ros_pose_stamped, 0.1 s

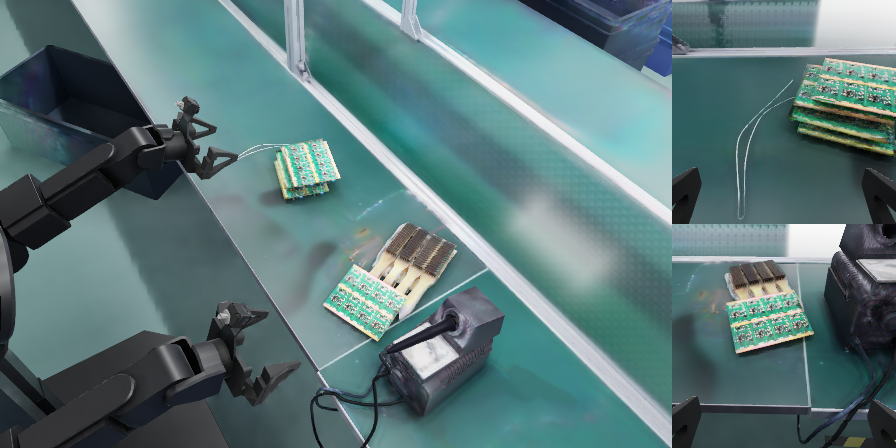R 310 -240 110, 93 1 -36, 1 -100 0, 99. L 431 228 104, 93 2 -38, 1 -100 -2, 99. Camera 164 -636 863, 35 55 -76, 85 -53 0
right_pose: {position: {x: 0.3101, y: -0.2401, z: 0.1098}, orientation: {x: -0.826, y: -0.003, z: -0.564, w: 0.002}}
right_gripper: {position: 0.0993}
left_pose: {position: {x: 0.4311, y: 0.2277, z: 0.1037}, orientation: {x: -0.830, y: 0.001, z: -0.557, w: 0.013}}
left_gripper: {position: 0.0991}

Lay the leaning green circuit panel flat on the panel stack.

right_pose: {position: {x: 0.3038, y: -0.2465, z: 0.1207}, orientation: {x: -0.825, y: -0.005, z: -0.565, w: -0.003}}
left_pose: {position: {x: 0.4310, y: 0.2221, z: 0.1093}, orientation: {x: -0.825, y: -0.003, z: -0.564, w: 0.010}}
